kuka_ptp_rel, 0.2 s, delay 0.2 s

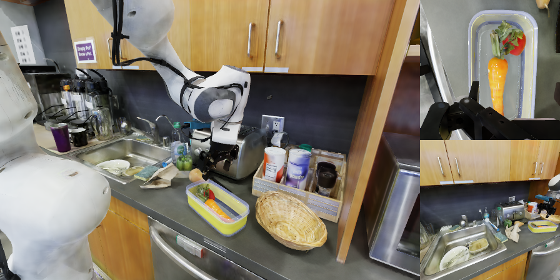R joints 12 -12 -25 -147 11 138 86, 442 -59 147, 8 21 -97, 95 -31 1, 87. Camera -80 -370 483, 79 51 -33, 54 -84 1

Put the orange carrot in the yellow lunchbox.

PTP_REL {A1 -0.27, A2 0.09, A3 0.25, A4 0.08, A5 0.15, A6 -0.01, A7 -0.12}
GRIP(87.1)
